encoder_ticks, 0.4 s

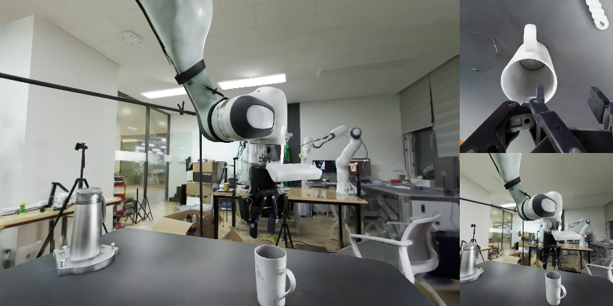R joints -13 18 -6 -122 15 142 -85, 555 -179 193, 8 9 -99, -80 60 -1, 48. Camera 88 -305 353, 90 42 8, 42 -91 0
1898,2257,1975,655,2216,3667,1086,48

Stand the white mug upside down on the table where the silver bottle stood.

1831,2342,1982,765,2241,3621,986,48
